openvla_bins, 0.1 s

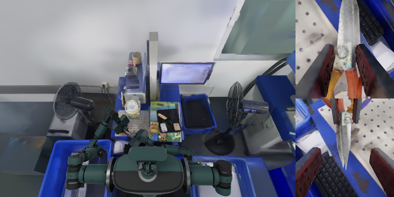R -126 316 1327, -52 7 85, 62 -66 42, 48. L -185 290 1372, 36 70 61, -59 68 -44, 21. Camera 1490, -2 -55 -83

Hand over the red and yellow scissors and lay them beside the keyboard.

129 128 128 128 128 128 138 128 128 128 128 128 128 0
